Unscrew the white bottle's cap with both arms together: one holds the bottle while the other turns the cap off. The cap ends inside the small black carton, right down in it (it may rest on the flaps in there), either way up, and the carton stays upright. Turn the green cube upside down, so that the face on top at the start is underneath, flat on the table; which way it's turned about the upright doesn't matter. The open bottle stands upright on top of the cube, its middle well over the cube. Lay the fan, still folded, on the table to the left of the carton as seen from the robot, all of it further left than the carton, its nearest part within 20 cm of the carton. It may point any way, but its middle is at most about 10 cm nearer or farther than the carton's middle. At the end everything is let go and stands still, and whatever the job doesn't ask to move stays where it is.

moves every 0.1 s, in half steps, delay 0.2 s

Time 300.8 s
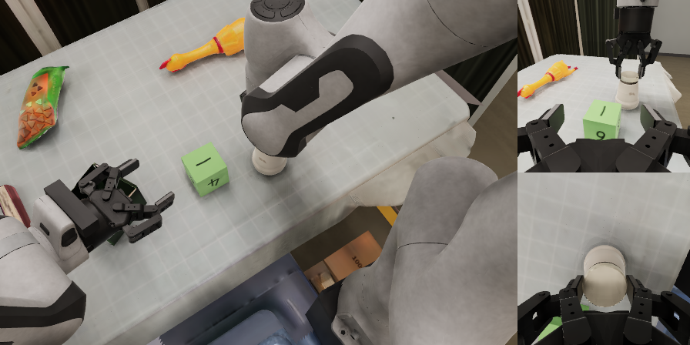C564 R501681357500600499573500432049e555538294 L451666329567527569572499431085e427540243

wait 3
R494470499501510498490
R488438497501520498490
R475416494501534498490
R465398495502544501490
R464396497502550504490
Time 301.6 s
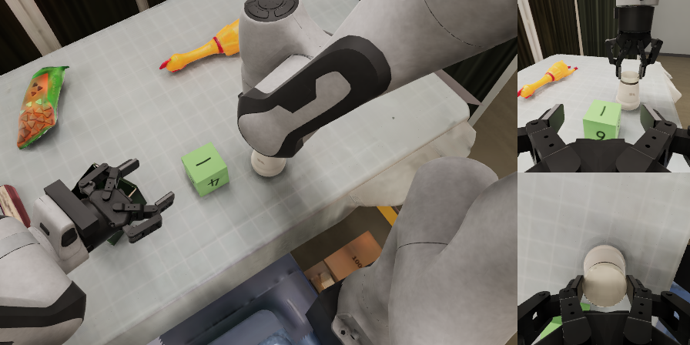C564 R499678356503600499568497427049e556538293 L451666329567527569572499431085e427540243

R465402495503552507490
R469412493501554506490
R471422489501554506490
R471428489500556504490
R471432489500556504490
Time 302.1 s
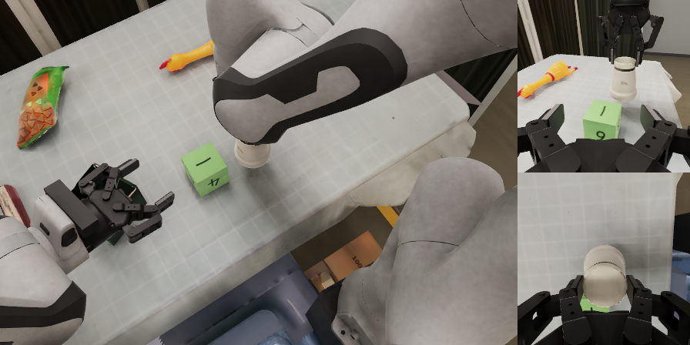C564 R490666354502600500542499409049e560538288 L451666329567527569572499431085e427540243

R472434492500556504490
R472434492500556504490
R470434491500556504490
R468434492500556504490
R464436490500556504490
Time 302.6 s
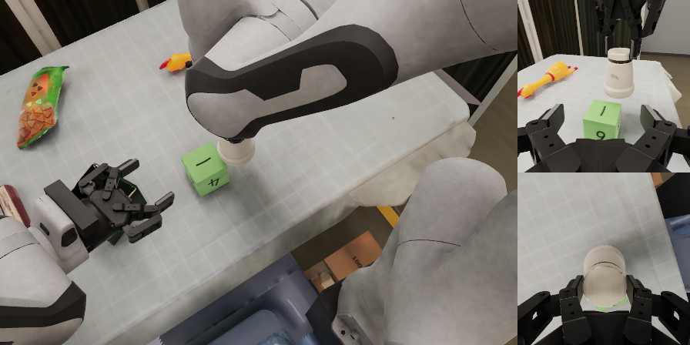C564 R482659351502600500510500400049e560538285 L451666329567527569572499431085e427540243

R461438490500556504490
R456450491498554503490
R456462491499550502490
R462474497499542502490
R475492503498534499490
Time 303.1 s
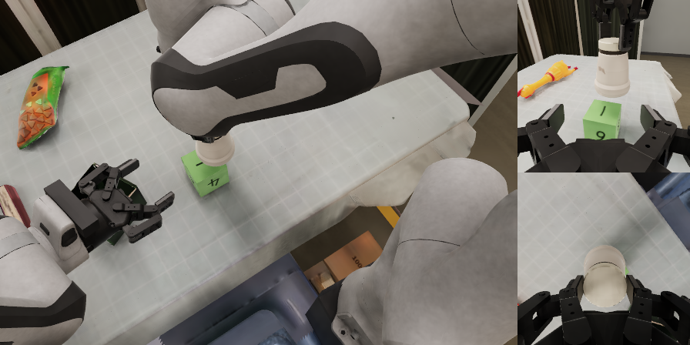C564 R474653347500600500481500402049e558537284 L451666329567527569572499431085e427540243

R485504509498528499490
R492510514498524499490
R492510516500520500490
R491506518501518503490
R489502517502516504490
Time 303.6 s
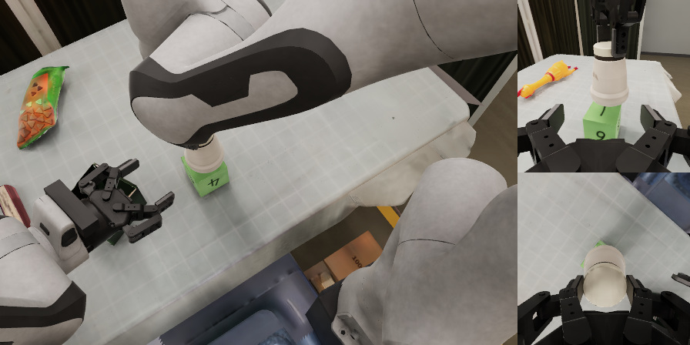C564 R469655345501600499464499407049e554537285 L451666329567527569572499431085e427540243

R491500515502516504490
R491500515502516504490
R493496515501514503490
R496492514501510503490
R498486515502508504490
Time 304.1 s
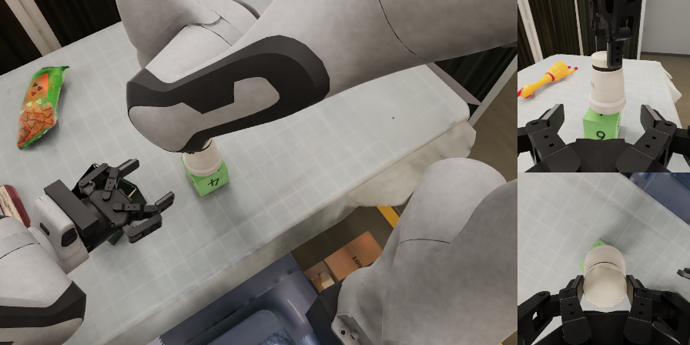C564 R468659345501600499457500410049e550537286 L451666329567527569572499431085e427540243

R497482517501506506490
R497482517501506506490
R497482517501506506490
R499482513502504504490
R499486509
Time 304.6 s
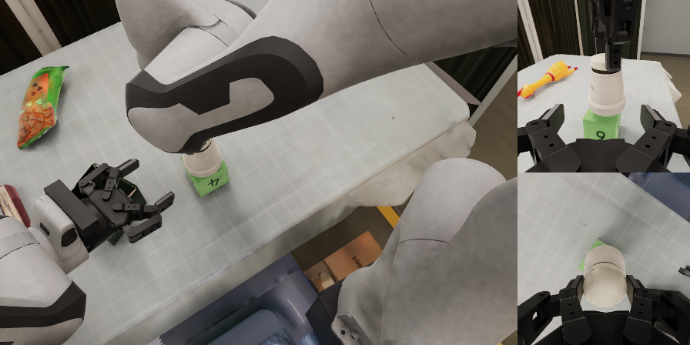C564 R468659345501600499456500410049e549537286 L451666329567527569572499431085e427540243

R499490502
R502494497
R503496495
R503496495
R503496495
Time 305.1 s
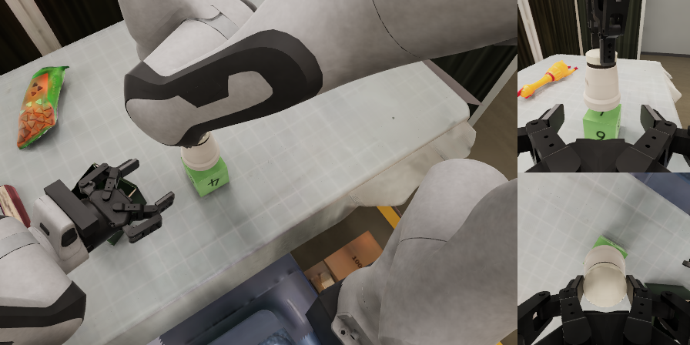C564 R467657347500600500455500411049e549537286 L451666329567527569572499431085e427540243

R503496495
R503496495
R505498496
R506500494
R506502494
R505502496
R504502498
hold
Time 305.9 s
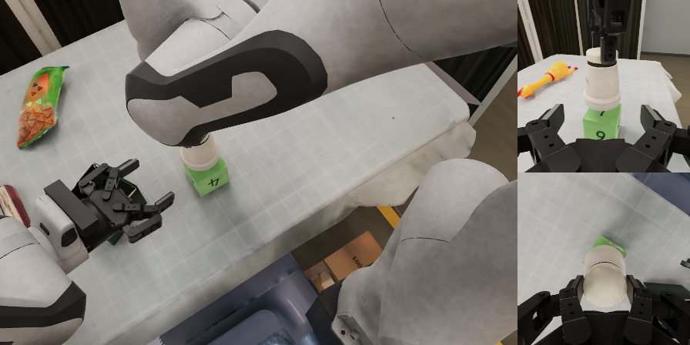C564 R467657347499600500455500411049e550537285 L451666329567527569572499431085e427540243

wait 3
R501508503 L519516519
R502518504 L536532537
R504526505 L553548554
R503526507 L552542556
R501530510 L561538568500498493500
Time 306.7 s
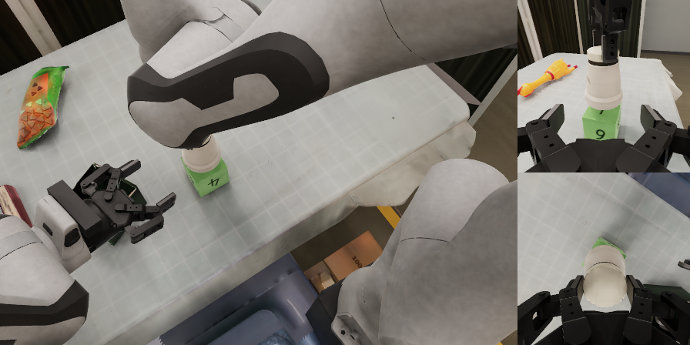C564 R468658346500600500455500411049e550537285 L452668330566528569572500431085e425540244

R497534512 L562534578500498493500
R493534515 L553528573
R493530515 L556526573
R492526516 L556528573
R491522518 L550528567
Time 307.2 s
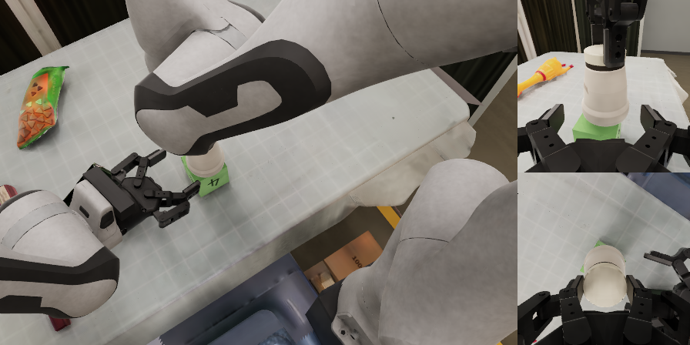C564 R469660345500600499455499411049e550537285 L462674339567527569571499430085e412547253

R491520518 L546528562
R489520517 L535524550
R491518515 L522522540
R493514512 L513518529
R495506508 L507516523
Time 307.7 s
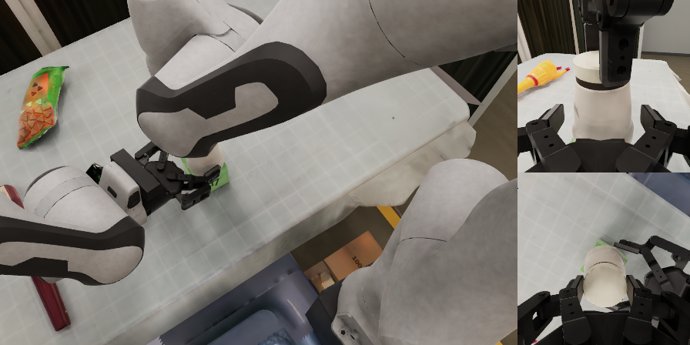C564 R469662346499600500454500411049e549537286 L470676347568526568571499430085e407552260

R496498507 L505514519
R497496505 L506512518
R499496502 L507512516
L507512516
L508510514
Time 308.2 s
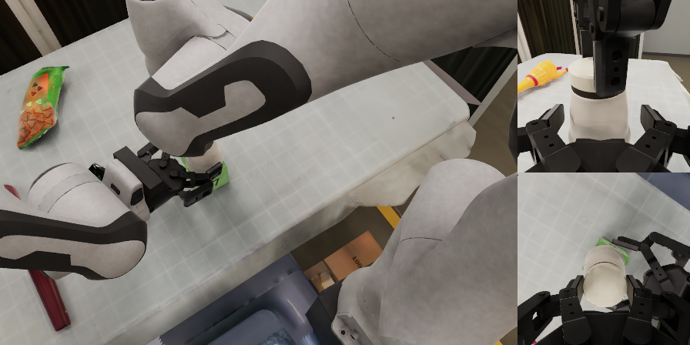C564 R468663347500600500455500411049e546537287 L470676348568527569572499430085e405554262

L505508510
L501506506501498498460
L499502502500498500460
L498500499500500500460
L499496497500500500460
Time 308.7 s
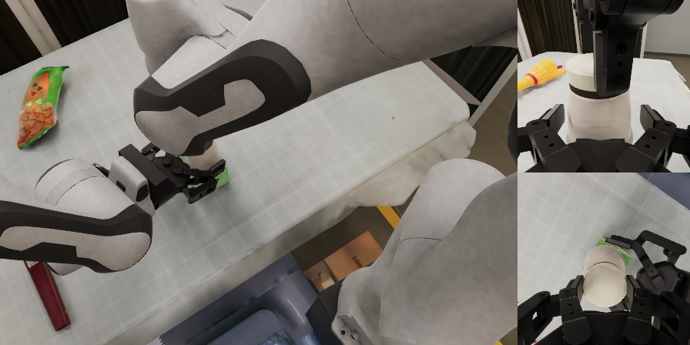C564 R468663347500600500455500411049e546537287 L471678350567527569572499431076e404556264

R499496497 L499496497500500500460
R499496497 L499496497500500500460
R499496497 L499496497500500500460
R499496497 L499496497
R499496497 L499496497
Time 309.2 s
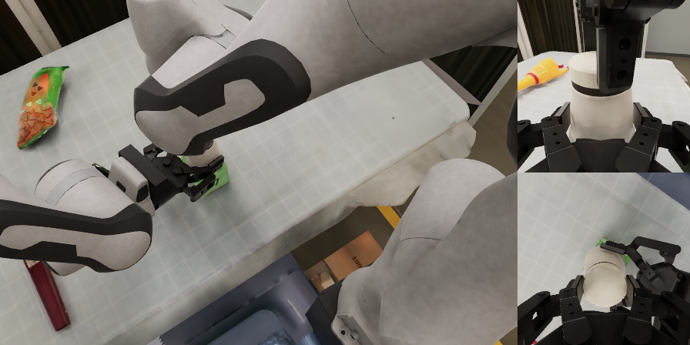C564 R468663347500600500455500411049e546537287 L470678350567527570573499431066e404556264

R499496497 L499496497
R499496497 L499496497
R499496497498478499490 L499496497
R499496497498454499490 L499496497
R499496497500422500490 L499496497
R499498497500400500490 L499496497
R498498496500380500490 L499498497
R499498494500368500490 L499498497
R499498494500360500490 L499498497
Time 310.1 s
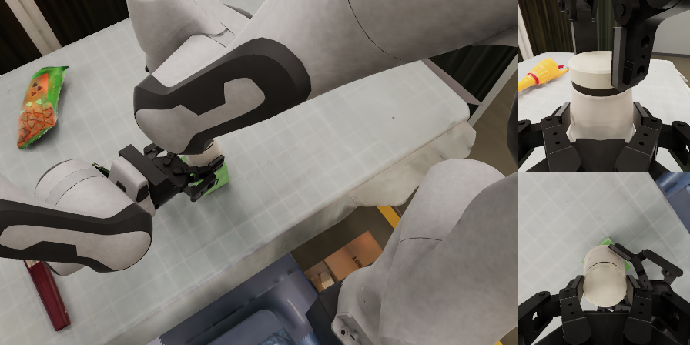C564 R469663348500600499502499400049e546537288 L471678350567527570573499431066e404556264

R499498494500358500490 L499496497
R500498496501356498490 L501496498
R501498494503356499490 L501496498
R501494494503384499490 L501496498
R503492495503412499490
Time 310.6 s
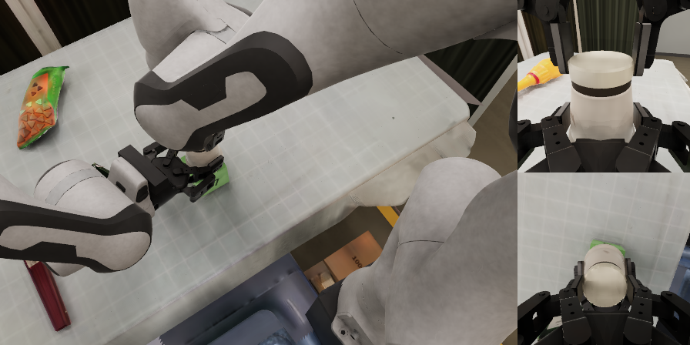C564 R468663349500600498575499434049e547537289 L470678350566527570573499431066e404556264

R503486495504430498490 L503496499
R504482498504438498490 L503496499
R506476499506442499490 L503496502
R506474499506448499490 L503498502
R506476499504460500490 L503498502
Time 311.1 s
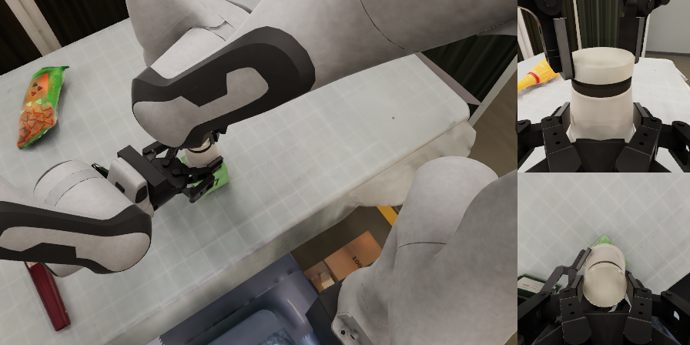C564 R467662349500600498599499487049e548537289 L470678350566527570573499431066e404556263

R506476499504468500490
R508478498504472498490
R512480500504472498490 L496502502
R513480501504472498490 L494502501
R515484502504476498490 L494502501
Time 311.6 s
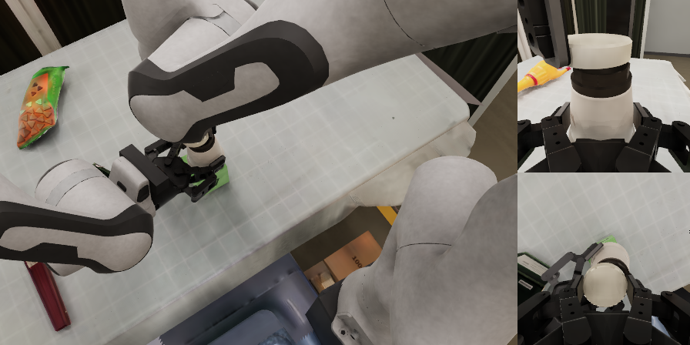C564 R466658348500600498600501509049e551537289 L471677350567527569572499431066e405555263

R515488502504484498490 L494502501
R515494502504492498490 L494502501
R514498504505494496490 L494502501
R514500504505496496490 L494502501
R514500504505496496490
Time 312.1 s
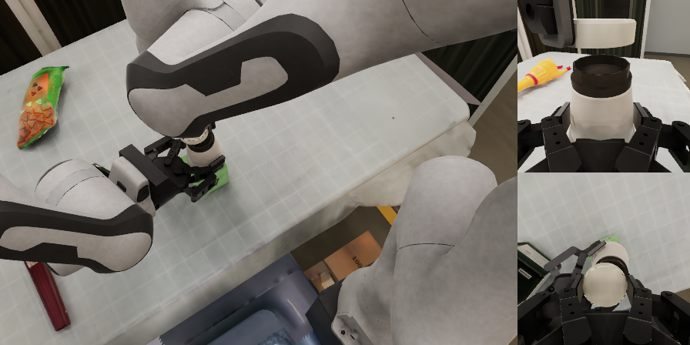C564 R466655348499600498599501517049e553537288 L471677350567527570572499431066e404555263

R512500500
R508500498
R505500496
R503502495
R503502495
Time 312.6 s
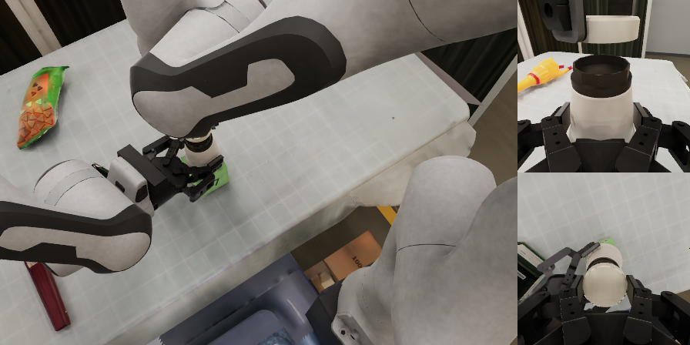C564 R467655349501600500598499520049e554537289 L470678350566527570573499431066e404555263

R502502497
hold
hold
hold
hold
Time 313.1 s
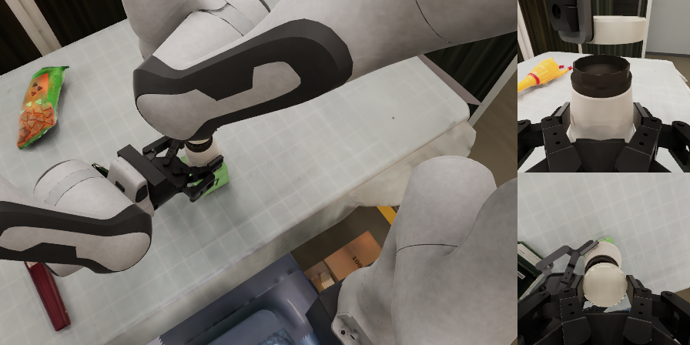C564 R468655348501600500598499519049e555537288 L470678350566527570573499431066e404555263

L503502499500502500519
L503502499500502500519
L503502499500502500519
L503502499500502500515
hold
hold
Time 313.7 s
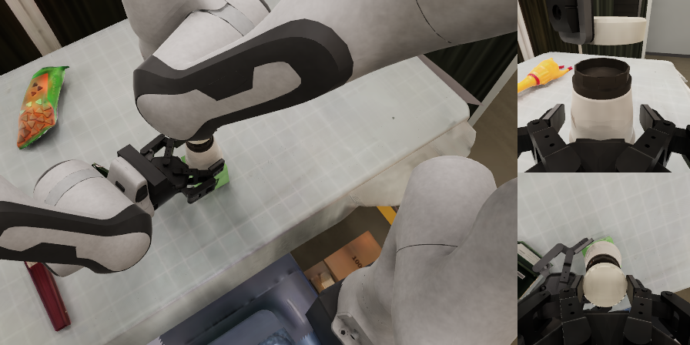C564 R468655348501600500598499519049e555537288 L470677350566526570573499431084e404555263

hold
hold
hold
hold
hold
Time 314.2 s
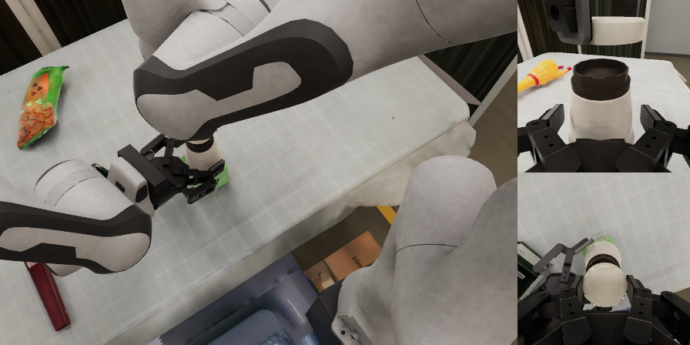C564 R468655348501600500598499519049e555537288 L471677350567526570572499431085e404555263

hold
L479494480
L460486459
L456484456
L444476439
L440470425501502503500
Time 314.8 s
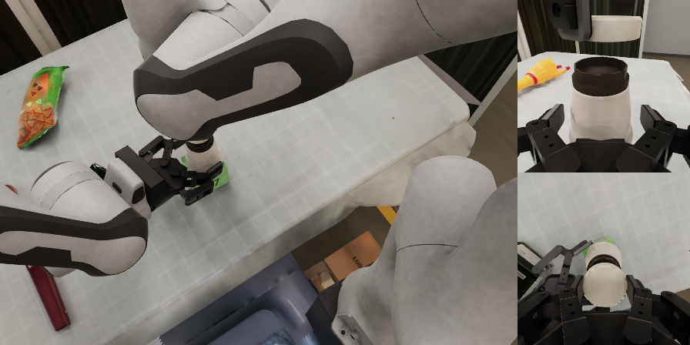C564 R468655349501600500598499519049e555537288 L469678348568526569572498430085e404555262

L441464416501506503500
R483488494 L438462410500510504500
R468474487 L439462405500512504500
R452462482 L440464407500512507500
R432472472498502499490 L442468408500512507500
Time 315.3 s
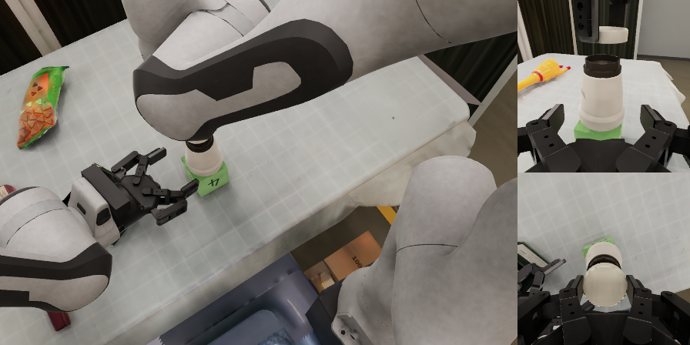C564 R467655348501600501598499519049e554537288 L459674337571524566569497427085e406549253

R419486464 L442470408499514506500
R409504457493504496490 L443470410500516504500
R404524457492506495490 L442470412500516504500
R399540461493506493490 L441470414500516504500
R398550467494506494490 L444470416500516504500
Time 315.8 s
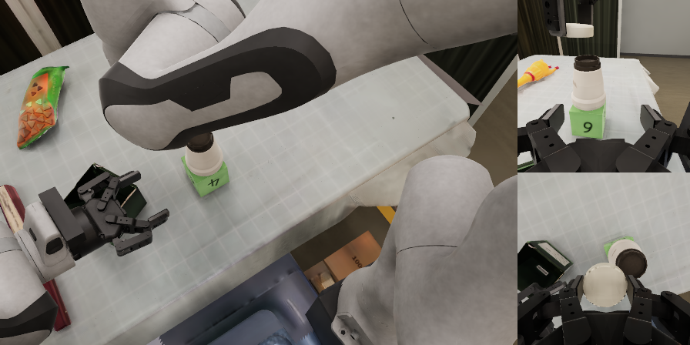C564 R455650343498600503598502519049e550537288 L448669320579525556559498419085e414542243

R394556470494506494490 L443470418500514504500
R396560471496506495490 L445470419500512504500
R396562471495506497490 L446470420500512504500
R399566470495506497490 L449470423502510504500
R403568470495504497490 L452470430502508504500
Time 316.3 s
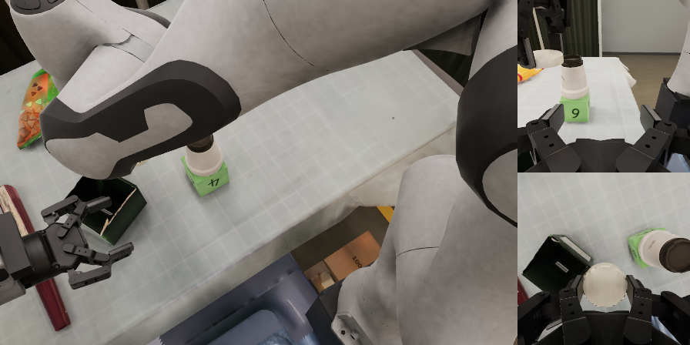C564 R439657337500600502599500517049e534538289 L437665305585525546548497413085e418540238

R413564474495504497490 L457472440502506504500
R426556480496504500490 L464476456
R440554484496504500490 L474482477
R452550487496504500490 L485484491
R459546486496504500490 L491488499
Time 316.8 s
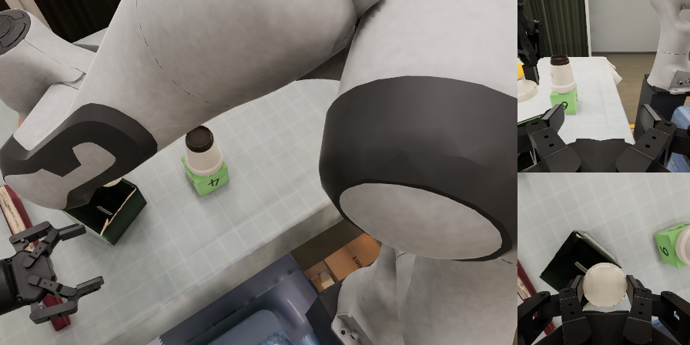C564 R427666333501600502599499516049e520542289 L430662294587525542544497410085e419539234

R463540487496506500490 L493488500
R466536486496504500490 L493488500
R468534487493504500490 L492488502
R470532488493504500490 L493490500
R470534488494504501490 L494492501
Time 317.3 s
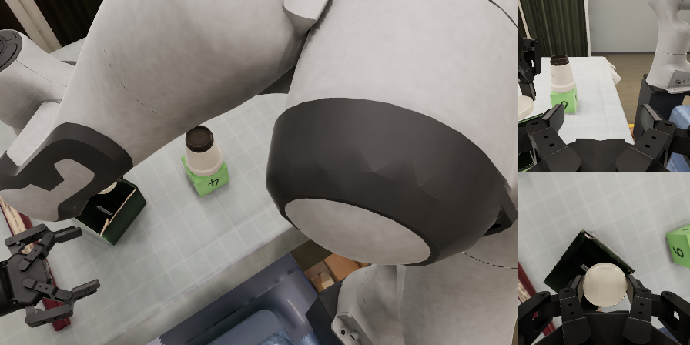C564 R424671332501600502599499515049e514544289 L430661294587525542544498410085e420539234

R471534489 L497496501
R473530490
R477524491496502500490 L504502500
R479520492494502499490 L506504501
R479516492494504499490 L506504501
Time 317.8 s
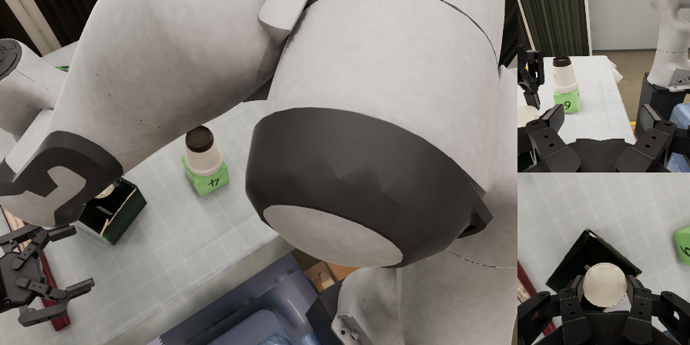C564 R423674331501600502599499515049e512545289 L428660294586527543544500410085e423538234

R481516493494504499490 L504504500
R482516491494504499490 L503504499
R485516493
R492512495
R498506496
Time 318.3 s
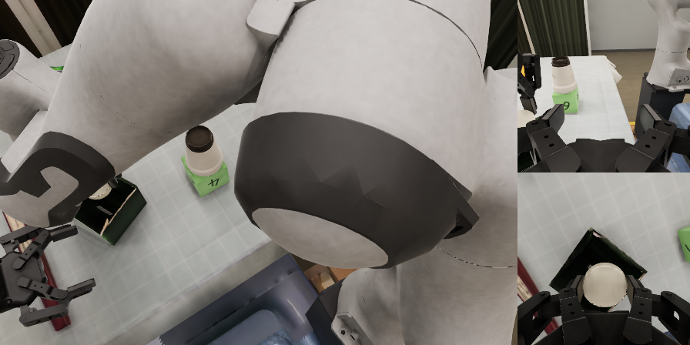C564 R421675331500600501599500513049e510546289 L429660293587527542544499410085e423538234

R501500498
R503494499 L500502504
R503492499 L500502504
R504494500 L500502504
R506496499 L500502504
